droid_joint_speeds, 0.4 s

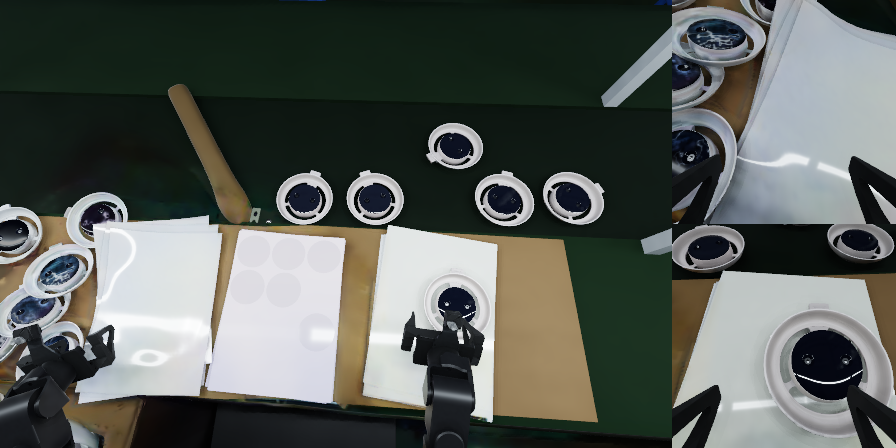R joints 8 14 -9 -118 -12 -2 62, 376 -314 89, 76 -10 -65, -8 -100 5, 99. L joints -16 -16 26 124 23 9 -71, 296 406 107, 66 20 -72, 35 -93 6, 99. Camera 304 -127 816, 35 5 -93, 6 -100 -3

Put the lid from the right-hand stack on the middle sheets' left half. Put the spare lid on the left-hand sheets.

[0.04, 0.04, -0.14, -0.02, -0.15, -0.07, 0.22, 0.01, -0.20, -0.23, 0.22, -0.05, 0.23, 0.12, -0.13, 0.01]
